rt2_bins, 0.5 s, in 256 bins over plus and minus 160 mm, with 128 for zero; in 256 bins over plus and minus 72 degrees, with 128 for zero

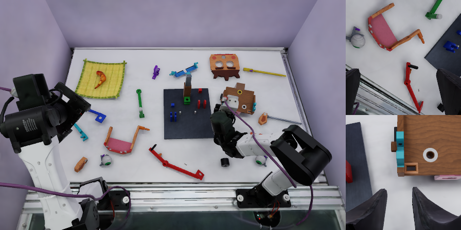R 341 -174 79, 94 -21 -27, -22 -97 0, 26. L 179 326 331, 60 12 -79, 66 -64 39, 82. Camera -164 54 954, 49 -2 -87, -2 -100 1

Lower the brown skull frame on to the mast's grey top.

0 148 124 123 129 128 129 173 128 128 128 128 128 128 0
